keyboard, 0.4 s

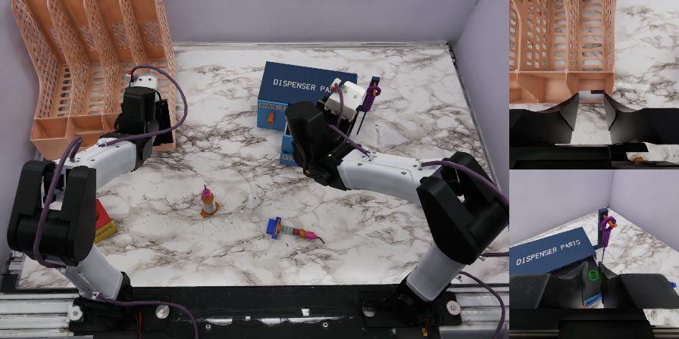R 203 756 570, 54 16 82, 83 1 -55, 24. L -240 841 593, -8 60 79, 99 0 10, 50. Camera 917, 1 87 50, 100 -1 0

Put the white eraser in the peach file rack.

R> x1 L> r1 z13
